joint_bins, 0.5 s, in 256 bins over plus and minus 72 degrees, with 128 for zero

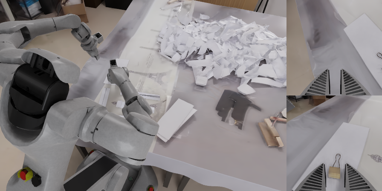R joints -12 13 -58 -57 35 -43 -15, 573 294 20, 52 48 -71, 69 -73 1, 44. L joints -18 72 76 -100 -104 64 44, 576 438 125, 39 25 -88, -18 -92 -34, 25. Camera -163 -361 985, 55 32 -77, 50 -87 0

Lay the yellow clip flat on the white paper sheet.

116 113 139 74 139 93 108 98 128 128 128 128 128 128 128 55
